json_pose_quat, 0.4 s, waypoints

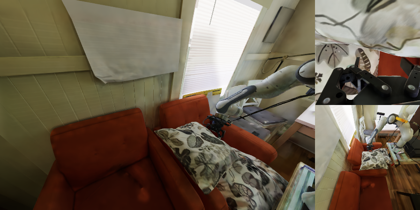R 515 -49 -118, -19 48 -85, 98 9 -17, 87. Camera 256 663 548, 73 -45 -52, -50 -86 3
{"arm": {"position": [0.515, -0.049, -0.118], "rotation": [0.245, -0.666, -0.696, -0.114], "gripper": 0.087}}

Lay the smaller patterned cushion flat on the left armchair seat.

{"arm": {"position": [0.515, -0.031, -0.109], "rotation": [0.223, -0.667, -0.702, -0.117], "gripper": 0.088}}
